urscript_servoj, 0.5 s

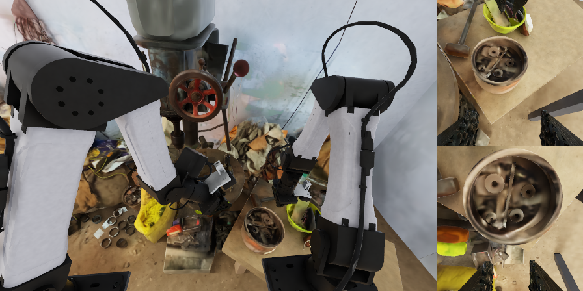R joints -14 138 51 -2 1 79, 277 -320 308, 0 -3 -100, -100 6 0, 27. L joints -43 123 35 40 27 17, 224 -82 434, 12 -75 -65, -95 -27 14, 46. Camera -63 -8 915, 75 -11 -65, -9 -99 6
servoj([-0.2515, 2.4155, 0.8871, -0.0275, 0.0168, 1.3724]) # right
rq_move(182) # right
servoj([-0.7440, 2.1441, 0.6135, 0.7001, 0.4745, 0.2991]) # left
rq_move(130) # left

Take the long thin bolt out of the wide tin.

servoj([-0.2725, 2.7418, 1.0620, 0.1014, -0.0173, 1.4892]) # right
rq_move(181) # right
servoj([-0.7514, 2.5596, 0.7974, 1.1363, 0.6210, 0.3496]) # left
rq_move(134) # left
